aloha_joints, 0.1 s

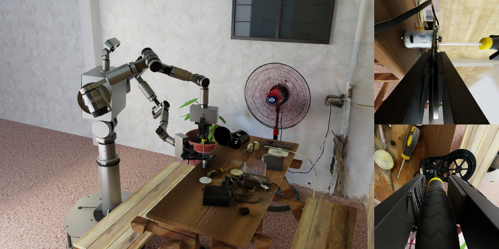R joints 32 85 -53 -46 -19 -66 -40, 519 -157 203, -1 9 -100, -98 18 3, 30. L joints 37 97 -11 -57 -107 -44 -38, 463 -104 65, 67 -74 1, -1 0 100, 6. Camera 617 -1835 875, -10 93 -34, 99 11 0
[0.645, 1.694, -0.184, -0.999, -1.873, -0.775, -0.664, 0.09, 0.557, 1.491, -0.928, -0.801, -0.335, -1.155, -0.705, 0.41]

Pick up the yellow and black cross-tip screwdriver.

[0.645, 1.694, -0.184, -0.999, -1.873, -0.775, -0.664, 0.01, 0.571, 1.496, -0.952, -0.827, -0.315, -1.128, -0.592, 0.00]
